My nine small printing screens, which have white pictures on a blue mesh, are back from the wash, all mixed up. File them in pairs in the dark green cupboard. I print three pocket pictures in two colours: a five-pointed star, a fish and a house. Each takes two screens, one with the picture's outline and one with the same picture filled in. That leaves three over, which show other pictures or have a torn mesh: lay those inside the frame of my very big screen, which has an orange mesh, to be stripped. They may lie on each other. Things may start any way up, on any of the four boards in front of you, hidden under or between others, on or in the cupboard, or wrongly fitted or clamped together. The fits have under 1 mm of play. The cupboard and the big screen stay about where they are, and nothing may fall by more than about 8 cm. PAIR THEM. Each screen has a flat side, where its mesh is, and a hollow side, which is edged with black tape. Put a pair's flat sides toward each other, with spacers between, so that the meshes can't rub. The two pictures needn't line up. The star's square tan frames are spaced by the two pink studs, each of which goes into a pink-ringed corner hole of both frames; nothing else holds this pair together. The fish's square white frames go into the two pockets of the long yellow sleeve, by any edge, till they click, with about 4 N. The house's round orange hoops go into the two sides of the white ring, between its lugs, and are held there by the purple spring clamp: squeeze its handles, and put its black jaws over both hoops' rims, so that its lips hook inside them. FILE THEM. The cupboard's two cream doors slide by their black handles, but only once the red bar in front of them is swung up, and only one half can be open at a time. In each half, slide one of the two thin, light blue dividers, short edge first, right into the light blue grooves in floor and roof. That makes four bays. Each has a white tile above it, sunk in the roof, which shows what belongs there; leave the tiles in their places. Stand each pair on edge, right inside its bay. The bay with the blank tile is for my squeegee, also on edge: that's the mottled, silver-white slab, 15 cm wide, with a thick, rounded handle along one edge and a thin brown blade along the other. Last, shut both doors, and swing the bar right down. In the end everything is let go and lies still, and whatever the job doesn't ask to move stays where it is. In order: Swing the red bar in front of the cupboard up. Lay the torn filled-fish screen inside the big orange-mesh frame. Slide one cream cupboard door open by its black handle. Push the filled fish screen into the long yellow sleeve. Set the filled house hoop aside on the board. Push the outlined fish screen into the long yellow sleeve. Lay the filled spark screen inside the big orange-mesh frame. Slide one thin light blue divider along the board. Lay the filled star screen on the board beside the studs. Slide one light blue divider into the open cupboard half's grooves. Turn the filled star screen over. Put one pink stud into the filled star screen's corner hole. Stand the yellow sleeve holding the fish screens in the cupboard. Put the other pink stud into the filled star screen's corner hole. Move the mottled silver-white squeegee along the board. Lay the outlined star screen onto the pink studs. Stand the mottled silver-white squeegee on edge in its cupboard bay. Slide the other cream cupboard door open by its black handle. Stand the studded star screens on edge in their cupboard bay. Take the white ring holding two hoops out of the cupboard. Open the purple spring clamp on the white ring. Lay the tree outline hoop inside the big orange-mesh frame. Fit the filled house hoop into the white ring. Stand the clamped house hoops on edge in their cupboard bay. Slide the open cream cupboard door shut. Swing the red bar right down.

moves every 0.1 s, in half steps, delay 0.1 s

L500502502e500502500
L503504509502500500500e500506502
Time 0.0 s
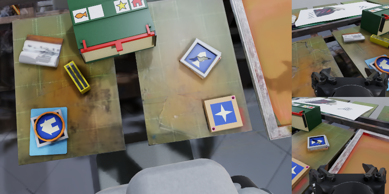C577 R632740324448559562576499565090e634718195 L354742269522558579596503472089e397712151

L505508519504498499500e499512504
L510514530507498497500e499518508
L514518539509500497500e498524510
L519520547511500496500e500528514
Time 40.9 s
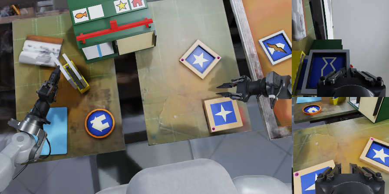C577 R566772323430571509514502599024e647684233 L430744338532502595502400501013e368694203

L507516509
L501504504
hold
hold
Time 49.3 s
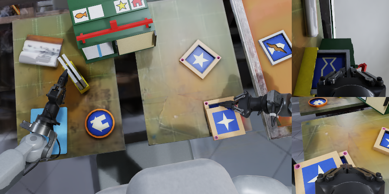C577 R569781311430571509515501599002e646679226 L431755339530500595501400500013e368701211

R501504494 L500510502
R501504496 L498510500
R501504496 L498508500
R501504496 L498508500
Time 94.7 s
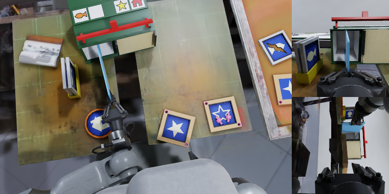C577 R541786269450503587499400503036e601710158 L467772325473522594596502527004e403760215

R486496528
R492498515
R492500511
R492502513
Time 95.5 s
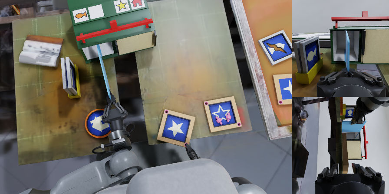C577 R538785276450503587499400502036e601715158 L467772325473522594596502527004e403760215

R495500509
R495500507
R497500504
hold
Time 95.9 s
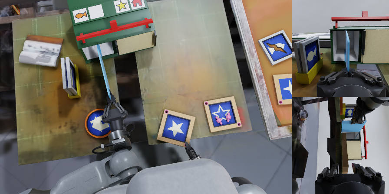C577 R537785277450503587499400502036e601715159 L467772325473522594596502527004e403760215

hold
hold
R498502500500500500463
R498502500500500500463
R500502500500500500476
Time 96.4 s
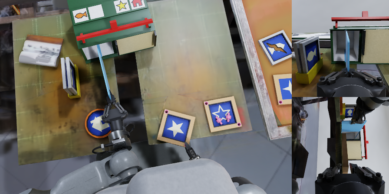C577 R537785277450503587499400502019e601716159 L467772325473522594596502527004e403760215

R500502500500500500487
R500500500500500500487
R500500500500500500487
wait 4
L499498504
L498498510
L496496512e522516475
L499496508e528520464
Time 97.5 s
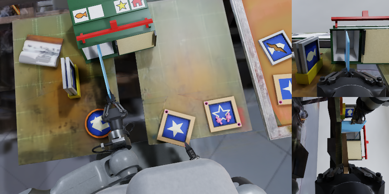C577 R537785277450503587499400502014e601716159 L467772326473521594596502527004e403760215

L495504503
L496500510
L497498508e521514479
L498496510e528516474
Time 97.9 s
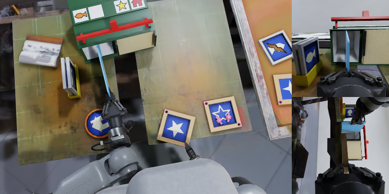C577 R537785277450503587499400502014e601716159 L466771328473521594596502527004e407763211

L497504508
L497500506
L499500506
L498500510e523512485
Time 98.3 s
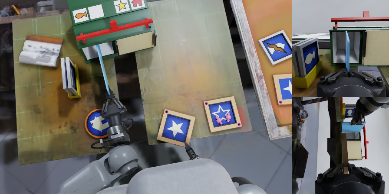C577 R537785277450503587499400502014e601716159 L466772329473522594596502527004e410764207

L498498510e525514480
L495502505
L496500510
L499500508
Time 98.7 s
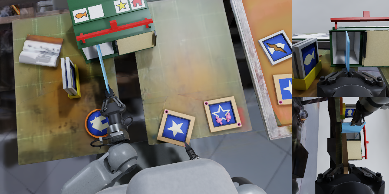C577 R537785277450503587499400502014e601716159 L466772331473522594596502527004e413766205

L499498508e515508494
L498498510e519510493
L497498508
L497498508
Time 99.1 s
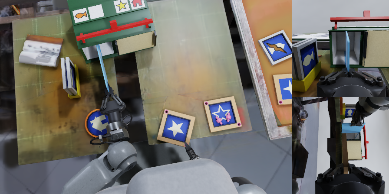C577 R537785277450503587499400502014e601716159 L465772333473522594596502527004e414767204

L498498510
L499498508
L501498504
Le510504498
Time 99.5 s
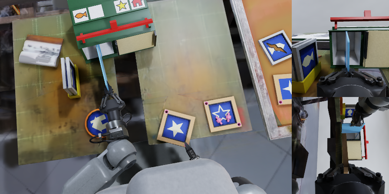C577 R537785277450503587499400502014e601716159 L465772334473522594596502527004e415767204

Le510504498
hold
hold
L494498525
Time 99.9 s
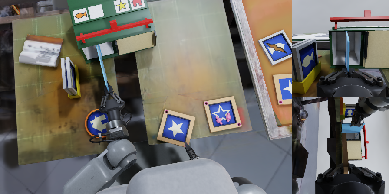C577 R537785277450503587499400502014e601716159 L465772334473522594596502528004e416768205

L486498550
L482498564
L482498564
L484498564
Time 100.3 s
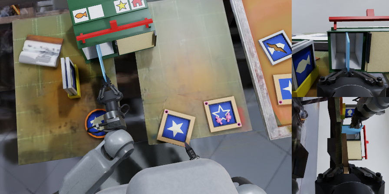C577 R537785277450503587499400502014e601716159 L462772343473522594596502527004e416768210

L482498564
L483498560
L485498556
L485498554e497494548
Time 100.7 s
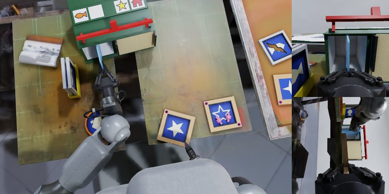C577 R537785277450503587499400502014e601716159 L459772355473522594596502527004e417768218

L486498552e495492546
L491498533
L492498527
L491498529
